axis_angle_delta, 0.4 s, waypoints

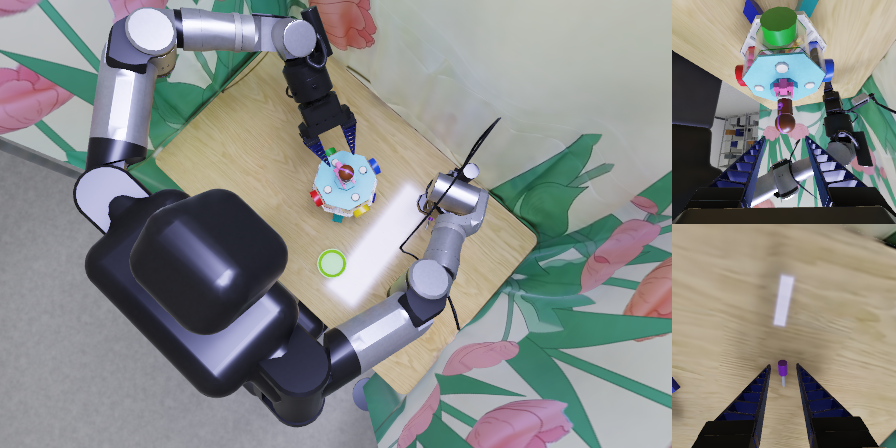R 478 -237 16, 7 1 -100, 29 -96 1, 39. L 372 30 261, -25 -70 -67, 94 -35 1, 60. Camera 157 -153 1235, 9 8 -99, 68 -73 0

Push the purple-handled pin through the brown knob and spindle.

right position: 0.0 0.2 0.0; rotation: 0.65 -0.01 0.76 0.4; gripper: 0.0
left position: -0.1 0.0 0.0; gripper: 6.1
